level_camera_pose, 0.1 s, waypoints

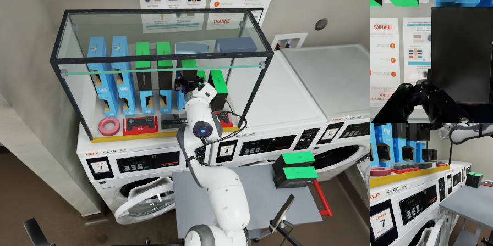R 62 706 765, -12 19 97, -99 1 -13, 60. Camera 1028, 5 81 58, 100 -7 0
R515677441488519597401501487060

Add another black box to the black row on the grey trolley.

R517677430489519598401500489020
